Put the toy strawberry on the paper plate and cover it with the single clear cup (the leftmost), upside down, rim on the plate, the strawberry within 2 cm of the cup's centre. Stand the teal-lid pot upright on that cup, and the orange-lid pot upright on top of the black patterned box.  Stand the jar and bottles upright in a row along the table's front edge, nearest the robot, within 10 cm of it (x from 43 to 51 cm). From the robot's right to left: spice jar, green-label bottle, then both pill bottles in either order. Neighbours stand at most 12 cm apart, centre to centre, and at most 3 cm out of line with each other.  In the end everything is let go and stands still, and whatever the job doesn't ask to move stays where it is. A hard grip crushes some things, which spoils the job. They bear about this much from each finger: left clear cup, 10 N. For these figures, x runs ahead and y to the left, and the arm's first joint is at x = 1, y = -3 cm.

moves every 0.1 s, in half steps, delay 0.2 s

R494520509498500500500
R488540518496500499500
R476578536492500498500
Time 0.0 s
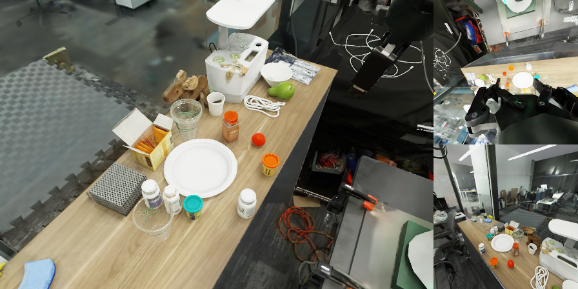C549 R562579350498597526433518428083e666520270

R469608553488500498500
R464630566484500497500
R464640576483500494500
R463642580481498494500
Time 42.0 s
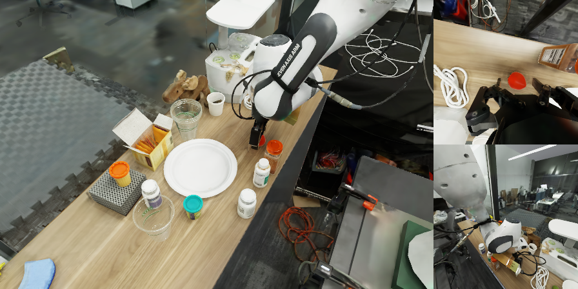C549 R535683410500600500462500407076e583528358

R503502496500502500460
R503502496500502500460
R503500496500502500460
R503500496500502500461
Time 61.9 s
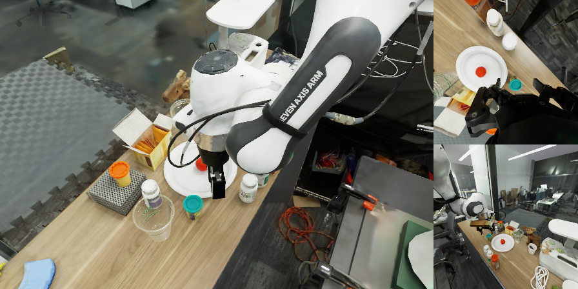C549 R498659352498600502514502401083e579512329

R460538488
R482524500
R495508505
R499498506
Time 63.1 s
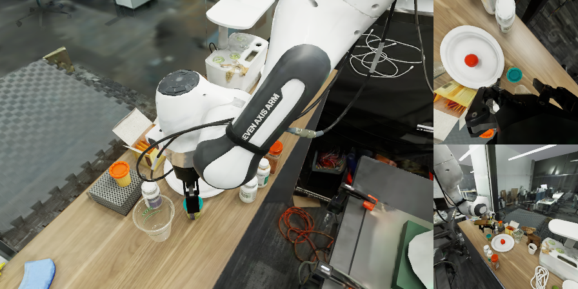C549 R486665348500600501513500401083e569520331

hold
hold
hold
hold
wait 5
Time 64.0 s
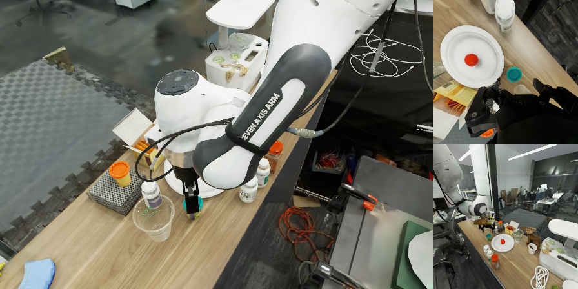C549 R486665347500600501513501401083e569520331

R502518500
R502536502
R502554502
R499572504
R494578507
R490580508
R484560509
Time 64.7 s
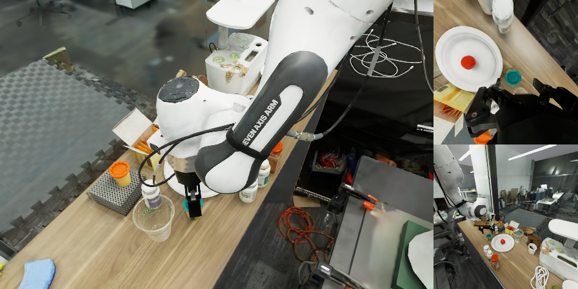C549 R488669347502600500513500401083e568522332

R480542510
R478526510
R478518510
R482516510503500505460
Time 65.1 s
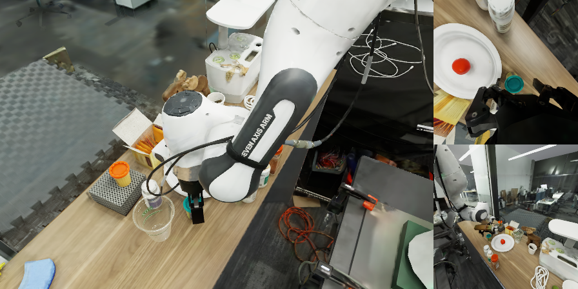C549 R489676346502600499513499401083e565525334

R483516511503500505460
R486516507502500502460
R491514504500500502460
R493508503500500500460
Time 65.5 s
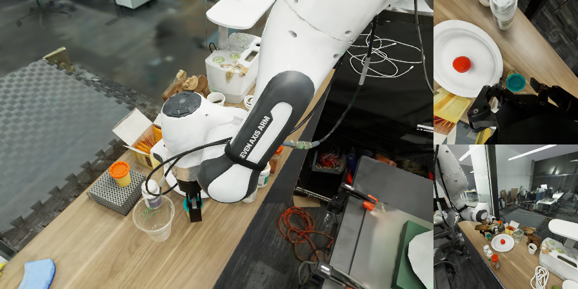C549 R487677347501600500513500401067e564526334

R498502502500500500460
R502480500500500500460
R506462499500500500460
R509424498500500500460
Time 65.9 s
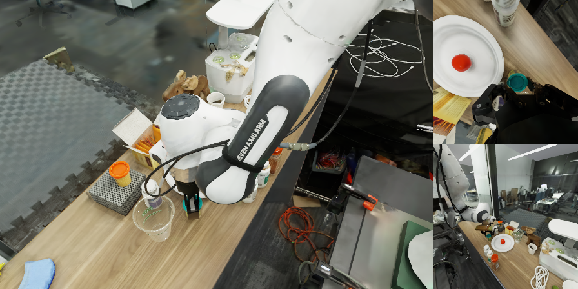C549 R486678348500600500513500401051e563527334

R511386498
R517352495
R524332491
R533328486
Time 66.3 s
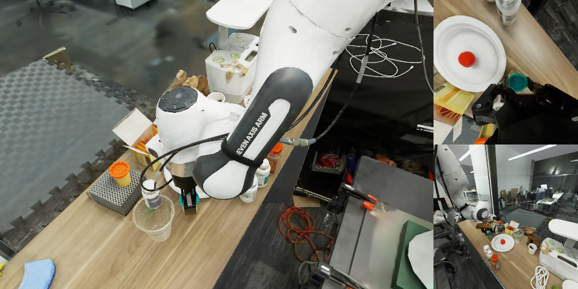C549 R484672349499600502513502401051e565524333

R540334484495496495490
R542362484495496495490
R542388484495496495490
R542430484495496497490
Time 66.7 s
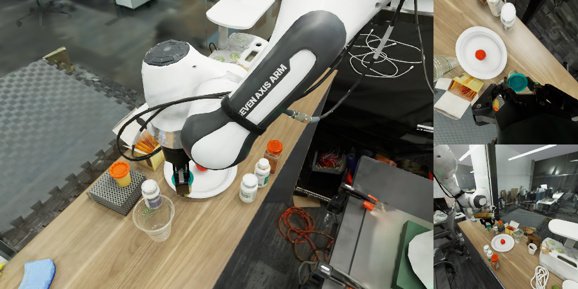C549 R482649350498600503512503401051e575514328

R540462482495496497490
R538482483495496497490
R536490483495496497490
R532488484495496497490
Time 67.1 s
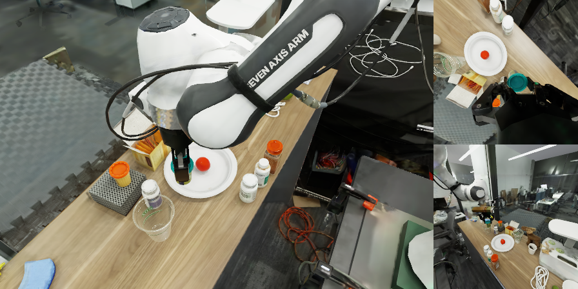C549 R483639350498600503511503401051e580509325

R529486486495496497490
R525484489495496497490
R520486494
R511490496
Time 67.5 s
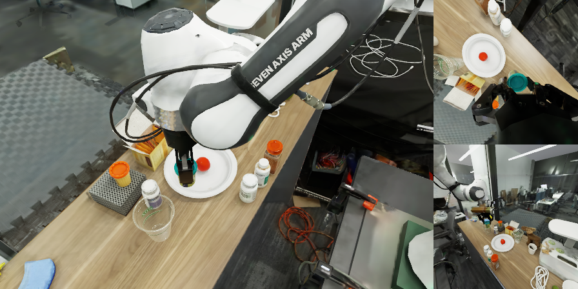C549 R485640348500600501512501401051e582509325

R505496497
hold
R496504499
R496504501
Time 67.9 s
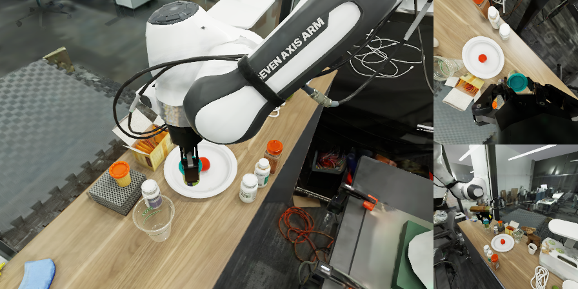C549 R488637348500600500514500401051e584507324

R496504501
R496504501
R496504501
R496504501
R496504501
R496504501
R495504503
R495502503
R493500503
R493500503
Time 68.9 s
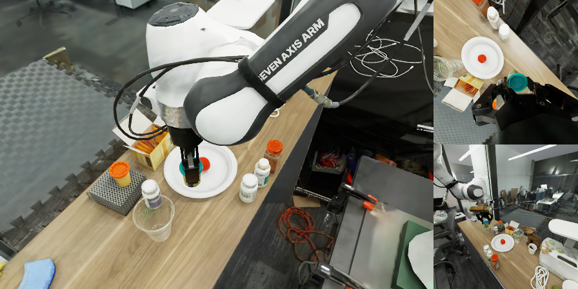C549 R488638347501600500514500401051e584507324

R493498503
R495500503
hold
hold
hold
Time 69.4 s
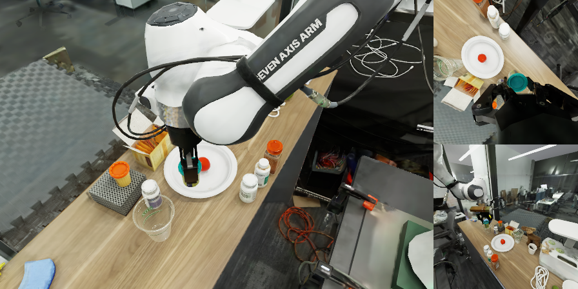C549 R487638347500600500514500401051e583507324

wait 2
R496506479502506500490
R494510458502514500490
R486522420502528500490
R482532388502538500490
R480540367502544502490
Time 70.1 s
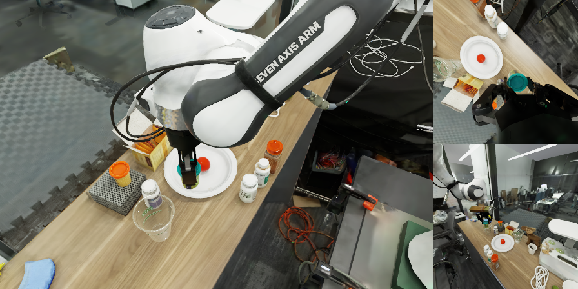C549 R487639345501600500510500400051e582508324

R480544359504548503490
R483548362504550503490
R485548366506552501490
R488564389506546501490
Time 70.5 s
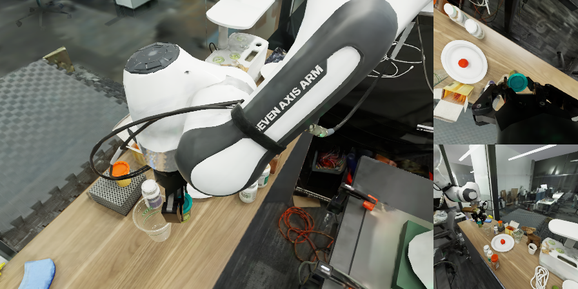C549 R483644325501600498489498401051e578510320

R488578408505540503490
R489600445504528503490
R492616472504516503490
R491620494504508503490
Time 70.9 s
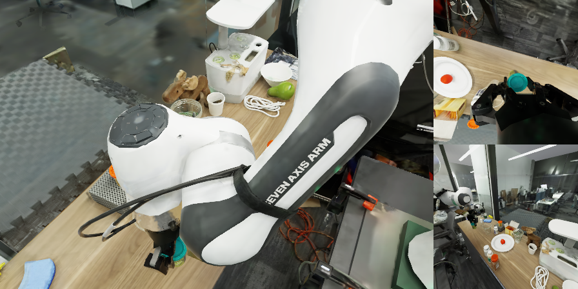C549 R481652306501600499467499406051e571513315

R491618504504504503490
R489598504
R488576500
R487544495
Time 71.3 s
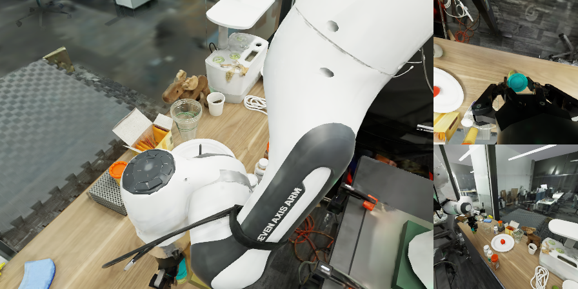C549 R481669305502600499463500407051e563521315

R489520496
R489504496
R493498496
R495496497
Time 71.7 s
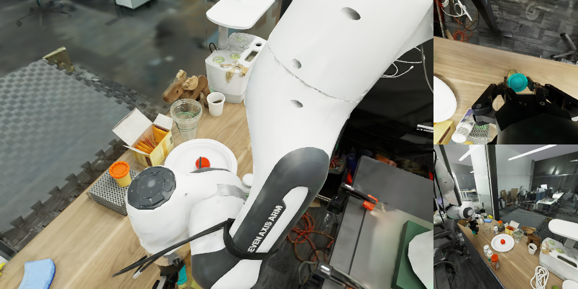C549 R481677305502600499462500407051e558526315

hold
R498502498
R500506498
R502508500
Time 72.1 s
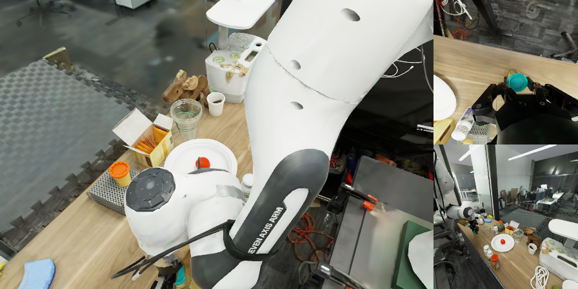C549 R480677304501600500462500407051e557527315

R504512501
R504510501500500500522
R502510500500500500522
R502506498500500500522
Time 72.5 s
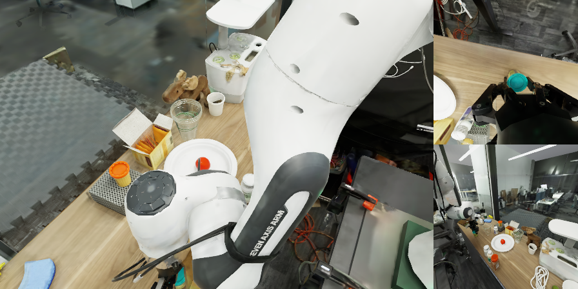C549 R480677304500600501462501407051e557527314

R500504498500500500516
R500504498500500500507
hold
hold
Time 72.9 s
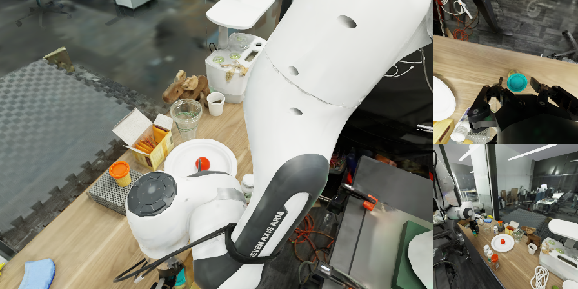C549 R480678304500600501462501407073e557527314

hold
hold
hold
hold
hold
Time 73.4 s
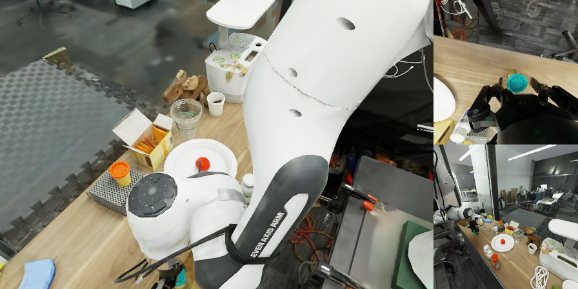C549 R480678304501600501462501407072e557527314

hold
R500474500
R500450500
R502404500
R508364500
R518340504
R527332510
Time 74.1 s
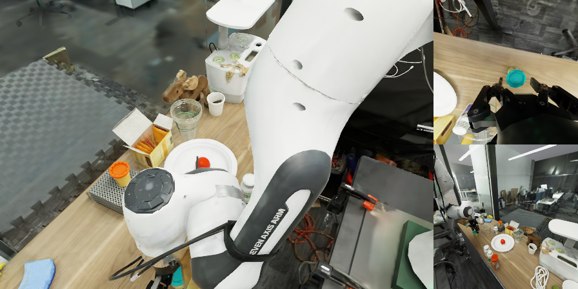C549 R477674305499600501462501407072e559525314

R541370521483522484511
R551410529469544473511
R551454539456560464509
R541482547451568461500
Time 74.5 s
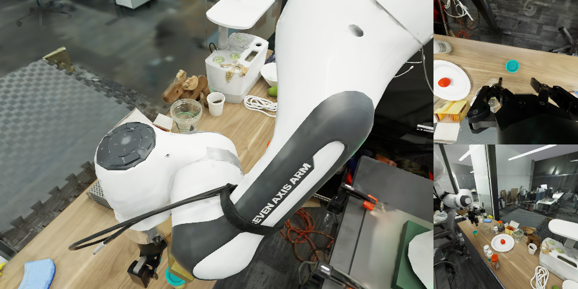C549 R476653307501600500455500411078e568516314

R530498545446572462500
R519504539445574462500
R510506531441578468500
R503504525440580473500
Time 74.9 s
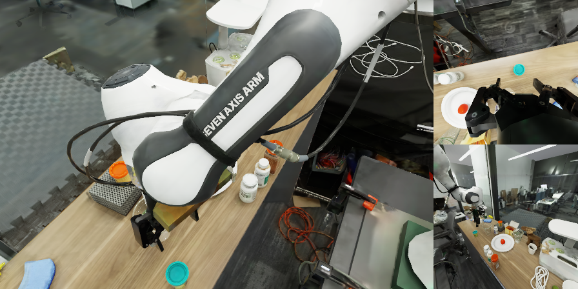C549 R483649316514596477426494433083e570515322

R500500520438582483500
R498496518437582491500
R499490514436584495500
R503486513437584497500
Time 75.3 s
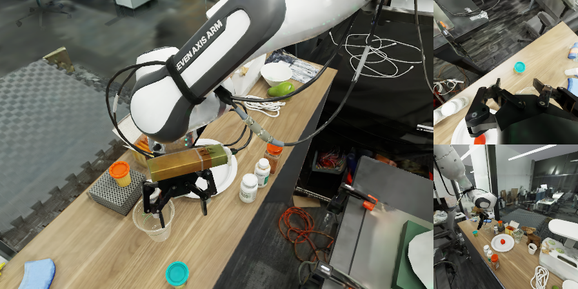C549 R484652323508584447405491471083e569520333

R508484510439582500500
R509484508439582500500
R507484507447584508500
R506484509454588513500
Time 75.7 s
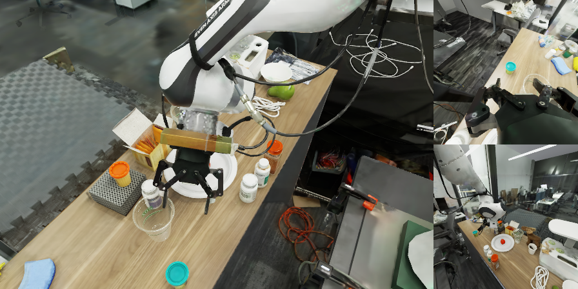C549 R484652329482566427402493518083e573523343

R506486509467590520500
R513486509475592521500
R517486508483594521500
R523484509486594520500
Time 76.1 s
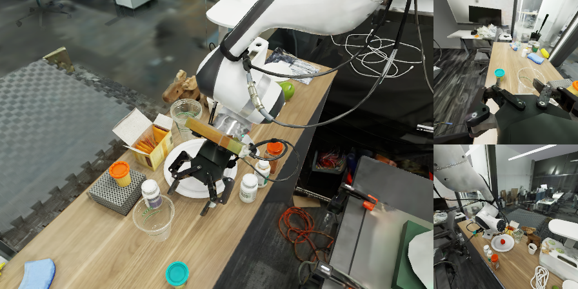C549 R482652332444546431421497561083e578524349

R524484511488596518500
R525486515489596516500
R520506514491580514500
R515532515495564513500
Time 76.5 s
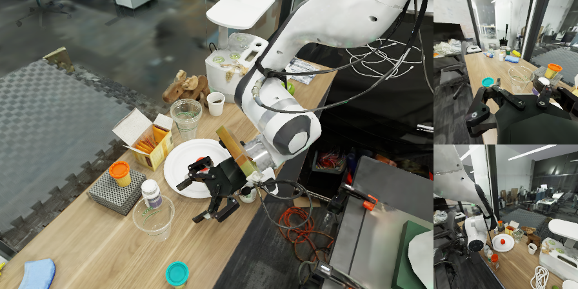C549 R481653334413533463461500592083e582523352

R502566513498540508500
R490594508501524504500
R484604507502514502500
R478602510504508501500
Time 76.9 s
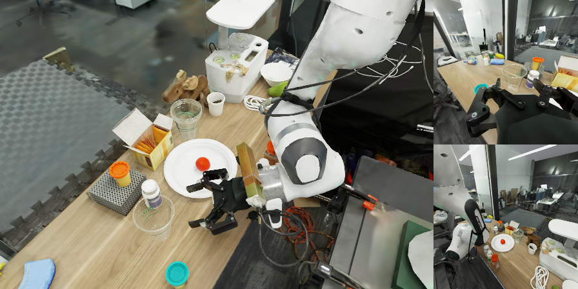C549 R482657335404526489489503599083e580528355

R480572508504506501500
R484542507506504501500
R489516506506504501500
R493500505506504501500
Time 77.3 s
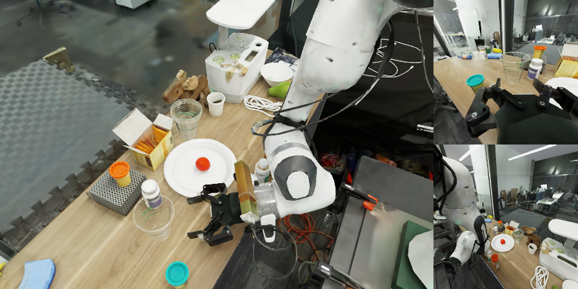C549 R480670336404526492492504600083e574540361

R497494505
R499494504
R501494504
R502494502
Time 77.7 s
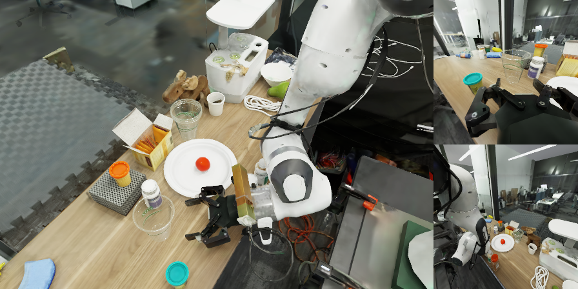C549 R479672336404526492493503600083e573542362

R502494500
R502494498
R505494497
R505494497
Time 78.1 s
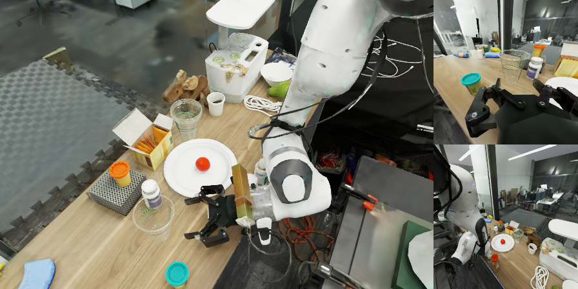C549 R479672337404526494494501600083e573542361

R505494497
R502494498
R502494500
R502496500
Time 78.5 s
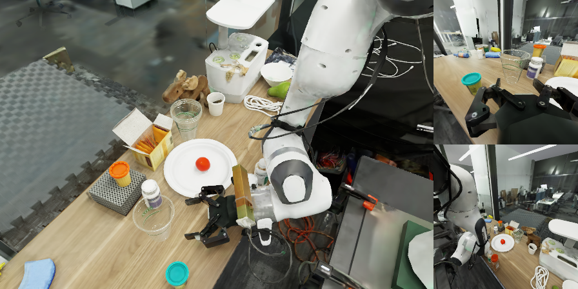C549 R479672336404526494494501600083e573542361

hold
hold
hold
hold
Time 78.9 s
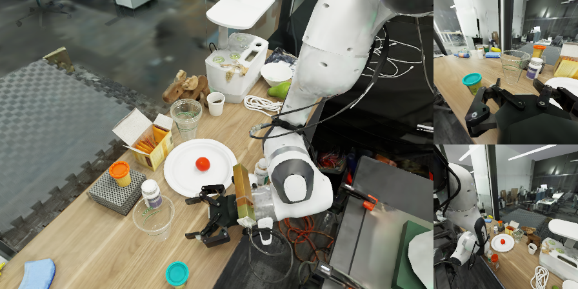C549 R479671336404526494494501600083e573541361

hold
R484510499
R468518496
R451526492
R437536491
R431540490
R431542490
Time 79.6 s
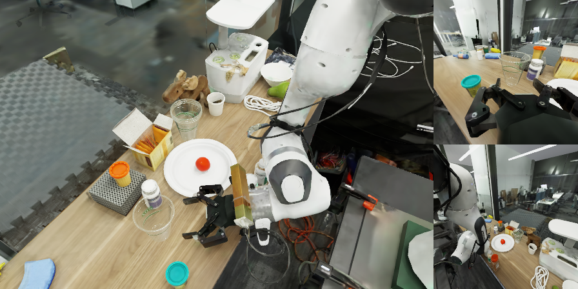C549 R477671336403525495495501600083e572542360

R438538493
R444534497
R453530501
R461528502e488536510
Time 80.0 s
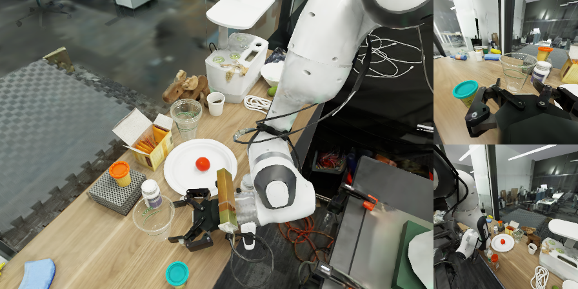C549 R469672334403524495494500600083e568545359

R465526501e492534511
R467526501
R475524503
R483526505
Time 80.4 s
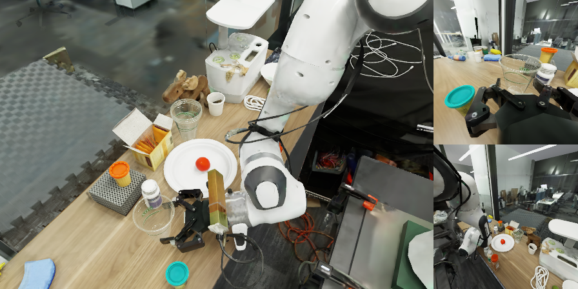C549 R464673334403525494494500600083e567547358

R487526503
R491526504
R491526504
R491524504
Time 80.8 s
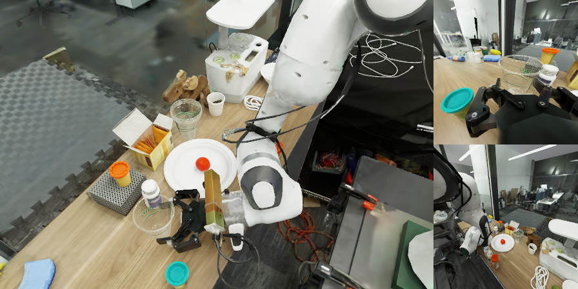C549 R463673334403525494494500600083e566548358

R491522504
R493516503
R496508501
hold
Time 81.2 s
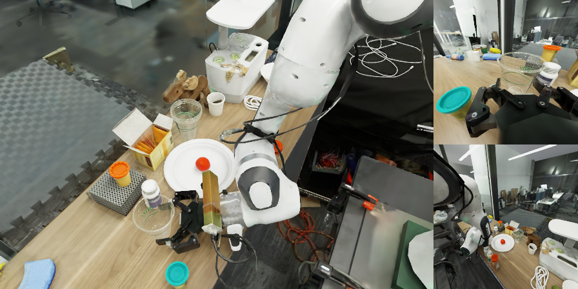C549 R462675334404526494494501600083e566549359

hold
R502496498
R502496498
R502496498
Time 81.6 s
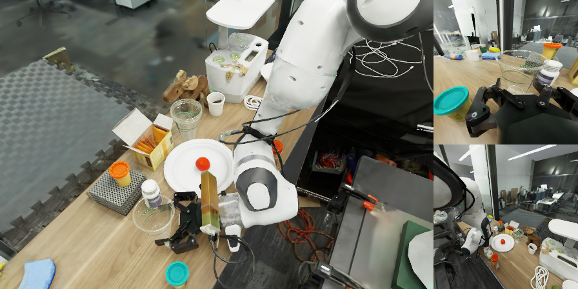C549 R461676335404526495495502600083e566551360

R502496498
R502496498
R502496498
R502496498
R502496498
R502496498
R502496498
R502496498
R502496498
R502496498
R504498499
R504498499
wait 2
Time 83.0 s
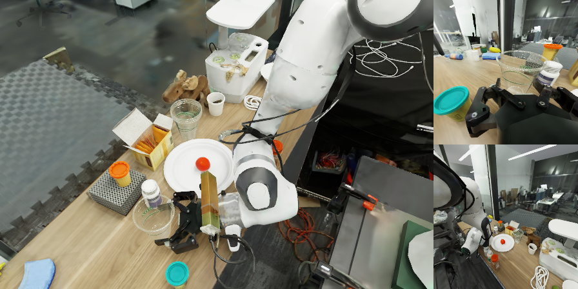C549 R461676334404526494494501600083e566551360

hold
hold
hold
hold
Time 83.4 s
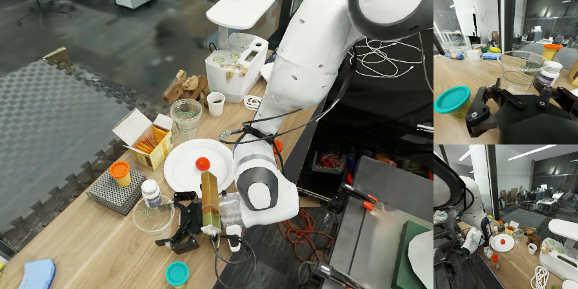C549 R462676334404526494494501600083e566550359

R500500502498500502494
R500500502498500502494
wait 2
R498502500498500500495
R498502500498500500495
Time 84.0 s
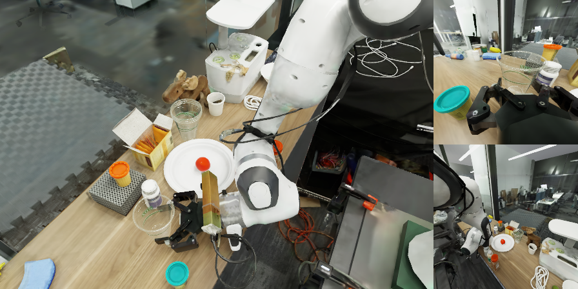C549 R462675335404526494494501600077e566550360

Re504508509
Re506508509
R498478500
R498456498
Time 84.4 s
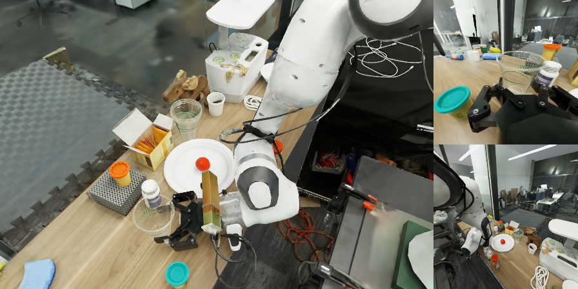C549 R462675335404526494494502600072e567550360

R498416498
R502382498
R506376501
R510382502
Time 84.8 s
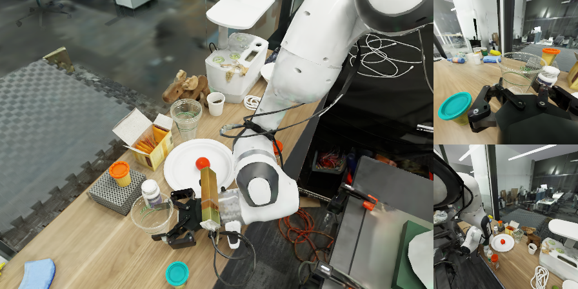C549 R461670334403525493494503600072e569547360

R514420501
R515454499
R513480498
R508494500
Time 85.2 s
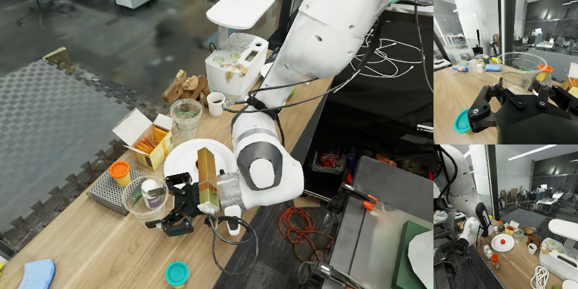C549 R460655335403525492492502600072e574535357

R504498501
hold
R500494502
R500494502
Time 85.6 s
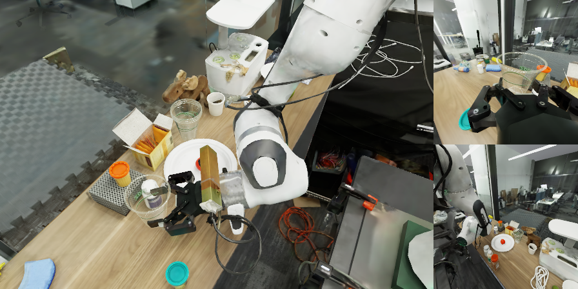C549 R462654334404526493493503600072e575532355

R500496502
hold
hold
hold
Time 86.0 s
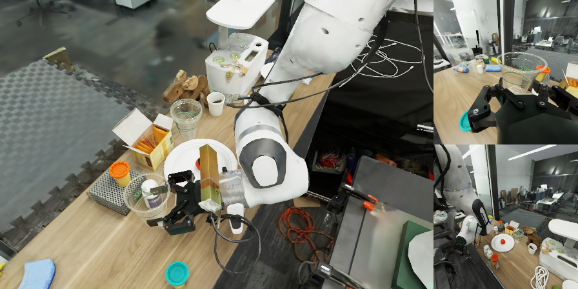C549 R462653334404526494494503600072e575532355

hold
hold
R500478500506498501500
R498454500508498502500
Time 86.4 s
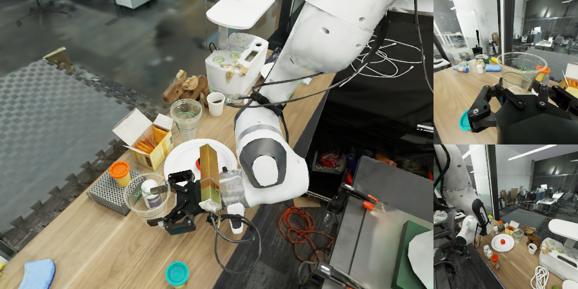C549 R462653334404526494494502600072e575531355

R500410500516496503500
R502374500520494502500
R513362509534488503500
R523362517546484505500
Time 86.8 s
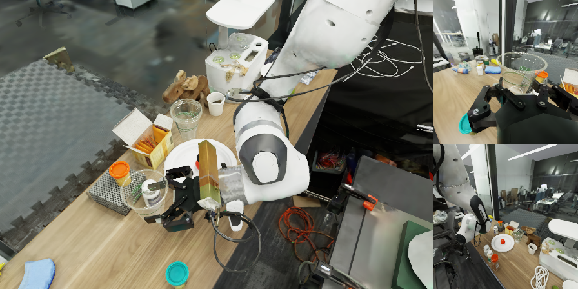C549 R461647334403525494493498600072e578527353

R536392526567474512500
R543422529582464517500
R548454536594456521500
R548472543597454526500
